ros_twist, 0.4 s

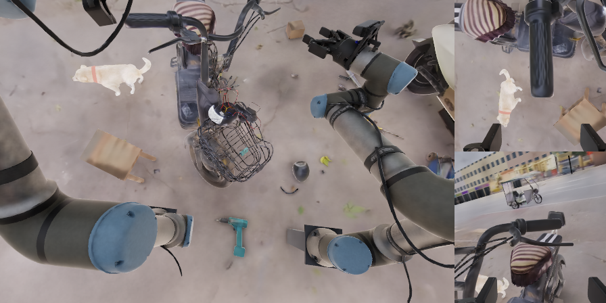R 689 -184 940, 69 71 -12, 68 -70 -23, 87. L 474 331 1174, 39 26 -88, -83 -32 -46, 77. Camera 72 9 1457, 31 8 -95, 11 -99 -5

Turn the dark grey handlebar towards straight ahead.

right_twist: {linear: {x: 0.000, y: 0.000, z: 0.000}, angular: {x: 0.00, y: 0.00, z: 0.00}}
right_gripper: {position: 0.087}
left_twist: {linear: {x: 0.030, y: -0.028, z: -0.042}, angular: {x: 0.00, y: 0.00, z: 0.01}}
left_gripper: {position: 0.075}
